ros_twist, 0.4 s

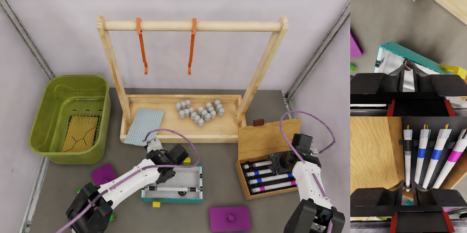R 356 -400 81, 35 -11 -93, -93 -18 -33, 25. L 302 43 72, 35 15 -92, 45 -89 2, 23. Camera 4 -2 1050, 50 0 -86, 1 -100 1

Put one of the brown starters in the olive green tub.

right_twist: {linear: {x: -0.002, y: -0.001, z: 0.003}, angular: {x: 0.00, y: 0.01, z: -0.01}}
right_gripper: {position: 0.025}
left_twist: {linear: {x: 0.005, y: -0.007, z: 0.000}, angular: {x: -0.01, y: -0.01, z: 0.47}}
left_gripper: {position: 0.000}
